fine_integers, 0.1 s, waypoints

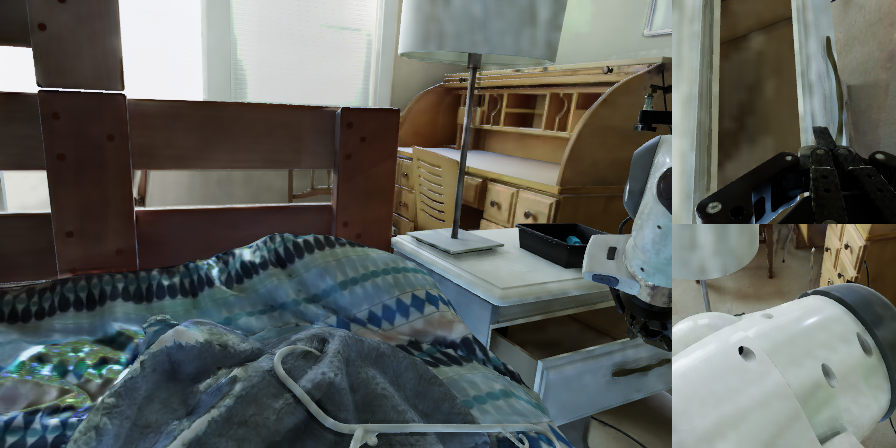R 350 -136 36, 13 -65 -75, -78 40 -49, 0. Camera 280 671 359, 63 -73 -25, -75 -66 4
34996,-13563,3594,12620,-24631,10135,40

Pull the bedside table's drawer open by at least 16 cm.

39900,-17712,5478,14207,-25325,8952,0
